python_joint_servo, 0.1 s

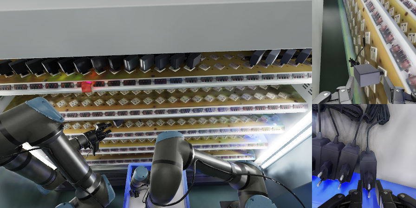R joints -10 -153 -108 6 96 154, 211 186 -267, -7 24 -97, -96 -28 0, 25. L joints -49 -121 -149 15 20 165, 508 319 74, 67 -66 -34, -23 25 -94, 54. Camera -81 10 948, 67 0 -74, -3 -100 -2
right.servo_j([-0.179, -2.678, -1.884, 0.107, 1.680, 2.696])
right.gripper.move(0.025)
left.servo_j([-0.856, -2.106, -2.597, 0.262, 0.343, 2.880])
left.gripper.move(0.054)

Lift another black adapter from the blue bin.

right.servo_j([-0.180, -2.690, -1.875, 0.113, 1.687, 2.691])
left.servo_j([-0.858, -2.102, -2.599, 0.273, 0.353, 2.602])
